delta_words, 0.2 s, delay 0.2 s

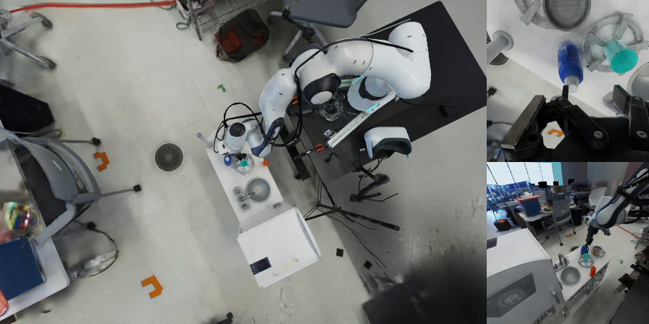R -65 1356 141, -11 96 -25, 90 -1 -43, 63. Camera 1511, 0 100 9, 100 0 0

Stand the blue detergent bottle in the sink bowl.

R left 15 up 1 away 8 tipnear 1 ccw 5 tipleft 1 open 1
